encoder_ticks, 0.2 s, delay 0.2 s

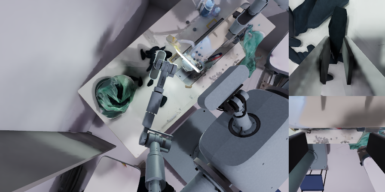R joints -158 -39 -118 -117 95 135 61, 313 -418 313, 0 -1 -100, -2 -100 1, 88. L joints -160 -114 148 -63 -5 80 91, 502 -92 24, 19 -20 -96, -43 87 -26, 17. Camera 257 237 1312, 12 -12 -99, -69 -73 0
248,1603,704,720,3128,3586,2737,88,222,753,3733,1331,1992,2959,3087,17

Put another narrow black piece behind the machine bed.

248,1603,704,720,3128,3586,2737,88,226,743,3723,1341,1999,2961,3093,29
